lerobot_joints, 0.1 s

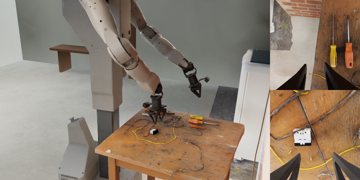R joints -46 -34 108 83 41 -12 49, 382 -116 74, 11 -5 -99, 47 88 1, 56. L joints 22 34 -53 -76 77 33 -37, 587 203 150, 43 0 -90, -1 -100 0, 31. Torso joints -37. Base. Camera 777 -1748 886, -30 89 -34, 95 32 0
{"right_j1.pos": -46.2, "right_j2.pos": -33.8, "right_j3.pos": 108.3, "right_j4.pos": 82.9, "right_j5.pos": 40.8, "right_j6.pos": -12.1, "right_j7.pos": 48.8, "right_grip.pos": 62, "left_j1.pos": 22.2, "left_j2.pos": 33.8, "left_j3.pos": -53.3, "left_j4.pos": -75.6, "left_j5.pos": 76.6, "left_j6.pos": 33.2, "left_j7.pos": -36.9, "left_grip.pos": 35, "t1.pos": -36.6, "forward.pos": 0.0, "left.pos": 0.0, "turn_left.pos": 0.0}

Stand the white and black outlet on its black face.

{"right_j1.pos": -45.0, "right_j2.pos": -34.5, "right_j3.pos": 108.5, "right_j4.pos": 79.0, "right_j5.pos": 41.4, "right_j6.pos": -9.1, "right_j7.pos": 46.7, "right_grip.pos": 63, "left_j1.pos": 22.2, "left_j2.pos": 33.8, "left_j3.pos": -53.3, "left_j4.pos": -75.6, "left_j5.pos": 76.6, "left_j6.pos": 33.2, "left_j7.pos": -36.9, "left_grip.pos": 36, "t1.pos": -36.6, "forward.pos": 0.0, "left.pos": 0.0, "turn_left.pos": 0.0}
